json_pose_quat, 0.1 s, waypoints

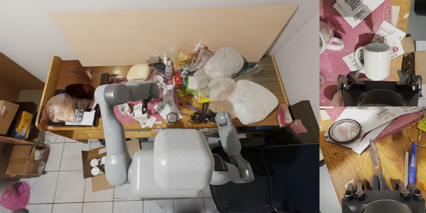R 402 -250 11, 28 52 -81, 88 -47 0, 55. L 432 157 154, -11 26 -96, -99 -3 11, 88. Camera 14 16 1320, 35 1 -94, -2 -100 -2
{"right": {"position": [0.402, -0.250, 0.011], "rotation": [0.159, -0.815, -0.491, -0.265], "gripper": 0.055}, "left": {"position": [0.432, 0.157, 0.154], "rotation": [0.052, -0.704, 0.696, 0.132], "gripper": 0.088}}

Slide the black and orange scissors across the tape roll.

{"right": {"position": [0.404, -0.249, 0.011], "rotation": [0.161, -0.814, -0.493, -0.263], "gripper": 0.054}, "left": {"position": [0.432, 0.158, 0.154], "rotation": [0.051, -0.706, 0.694, 0.128], "gripper": 0.089}}
